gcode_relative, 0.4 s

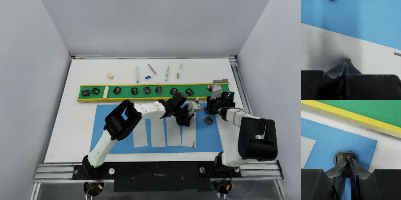R 340 -310 32, 67 19 -72, 26 -96 0, 3. L 244 -184 22, -11 -76 -64, -96 -8 26, 0. Camera -162 26 962, 52 0 -86, -1 -100 -1

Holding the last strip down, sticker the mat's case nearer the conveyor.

T1 G91 G1 X-0.3 Y0.2 Z0.1 A0.0 B-0.6 C0.5 S16.4
